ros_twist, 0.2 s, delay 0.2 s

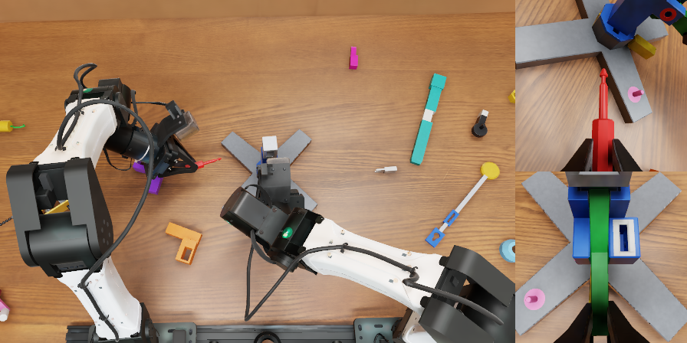R 264 -2 93, 61 3 -79, 7 -100 1, 10. L 330 160 98, -10 -72 -69, -83 -32 46, 13. Camera 21 36 913, 34 -1 -94, -2 -100 0

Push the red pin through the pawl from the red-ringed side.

right_twist: {linear: {x: 0.000, y: 0.000, z: 0.000}, angular: {x: 0.00, y: 0.00, z: 0.00}}
right_gripper: {position: 0.000}
left_twist: {linear: {x: -0.020, y: -0.067, z: 0.013}, angular: {x: -0.08, y: 0.13, z: -0.30}}
left_gripper: {position: 0.000}
